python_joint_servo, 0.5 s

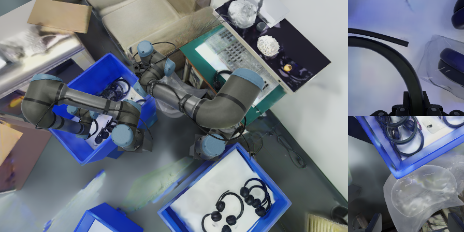R joints -31 -101 -105 -65 89 307, 388 135 146, 0 0 -100, 93 38 0, 85. L joints -4 -151 -123 3 91 26, 160 678 -282, 0 -1 -100, 87 -50 0, 16. Camera -88 -43 1135, 24 2 -97, 10 -99 0
right.servo_j([-0.540, -1.768, -1.833, -1.135, 1.560, 5.356])
right.gripper.move(0.085)
left.servo_j([-0.072, -2.634, -2.148, 0.047, 1.591, 0.450])
left.gripper.move(0.016)

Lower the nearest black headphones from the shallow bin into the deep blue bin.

left.servo_j([-0.073, -2.708, -2.111, 0.084, 1.591, 0.450])
left.gripper.move(0.032)
